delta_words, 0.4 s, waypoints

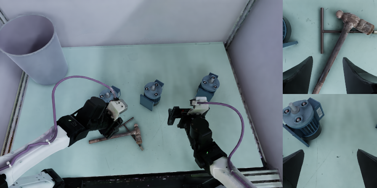R 180 778 344, -14 29 95, 98 17 10, 90. L -99 815 291, 56 73 39, 61 -4 -79, 50. Camera 926, 2 88 47, 100 -2 0

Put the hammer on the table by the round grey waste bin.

L right 47 down 12 near 6 tipnear 1 cw 21 tipleft 6 open 1
